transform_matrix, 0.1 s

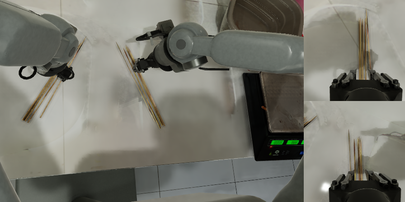R 470 -108 18, 16 6 -98, 36 -93 0, 29. L 438 150 17, 14 -9 -99, -51 -86 1, 29. Camera 140 203 841, 24 -38 -89, -9 -93 37
right matrix: 0.920 0.358 0.162 0.470 0.353 -0.934 0.060 -0.108 0.173 0.002 -0.985 0.018; gripper: 0.029
left matrix: 0.848 -0.510 0.144 0.438 -0.501 -0.860 -0.092 0.150 0.170 0.006 -0.985 0.017; gripper: 0.029

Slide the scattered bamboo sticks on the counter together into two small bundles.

right matrix: 0.920 0.359 0.158 0.469 0.353 -0.933 0.064 -0.106 0.170 -0.003 -0.985 0.018; gripper: 0.030
left matrix: 0.848 -0.510 0.144 0.436 -0.502 -0.860 -0.092 0.151 0.171 0.005 -0.985 0.018; gripper: 0.030
